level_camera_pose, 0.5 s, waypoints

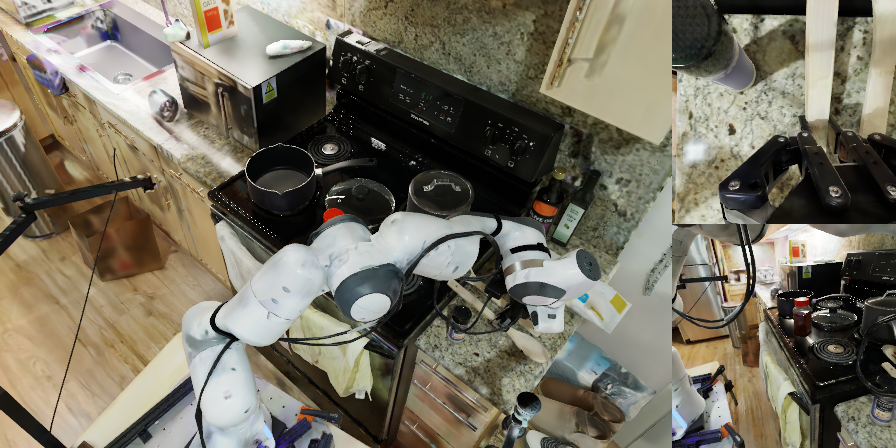R 409 1130 688, -28 94 20, 64 3 77, 21. Camera 1167, 0 74 67, 100 0 0
R602782422472594520564503577021

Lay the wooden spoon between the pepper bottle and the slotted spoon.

R599779422473593523565500576000
